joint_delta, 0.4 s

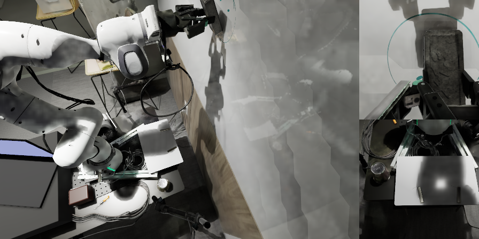R joints -32 -40 35 -145 -4 203 24, 551 94 706, 100 -4 3, 4 100 -1, 45. Camera 277 -404 1019, 17 47 -87, 94 -33 0

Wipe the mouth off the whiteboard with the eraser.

R495517500533499499498460
